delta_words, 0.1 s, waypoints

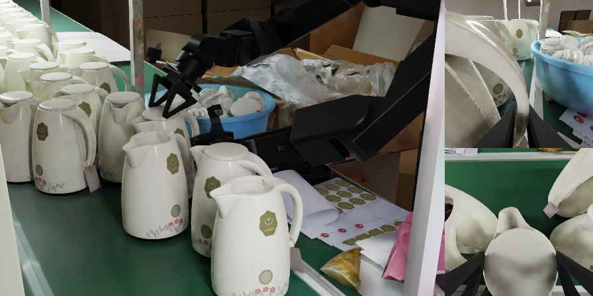R -141 441 1424, -58 75 -31, -45 2 89, 82. L -68 546 1491, -62 8 78, 79 2 62, 12. Camera 664, 0 35 94, 100 0 0

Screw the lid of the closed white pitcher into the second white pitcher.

R up 2 away 5 tipaway 0 close 40 L right 2 down 2 tipaway 0 close 6
